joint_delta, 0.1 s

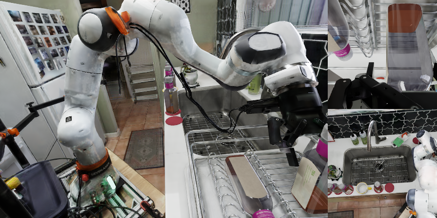R joints -25 24 -36 -96 -33 119 95, 253 -645 385, -53 -45 -72, 66 -75 -1, 87. Camera -119 -617 675, 60 67 -44, 70 -71 -13

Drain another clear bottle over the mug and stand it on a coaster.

R489520503524524499495460
